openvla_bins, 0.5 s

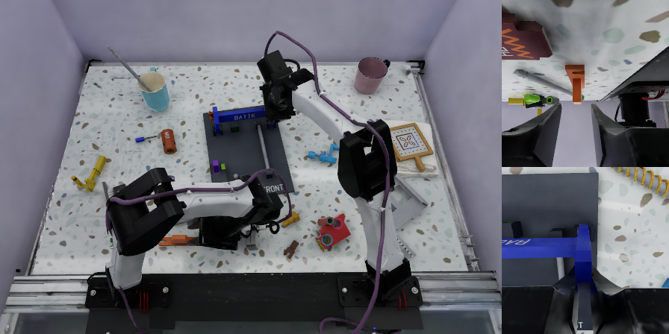R 67 -139 1062, -9 0 100, 99 -13 9, 12. L -142 170 929, -50 42 75, 1 88 -48, 37. Camera 949, 0 -48 -88

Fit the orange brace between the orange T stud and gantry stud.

128 128 128 128 128 128 0 113 133 136 128 128 127 109
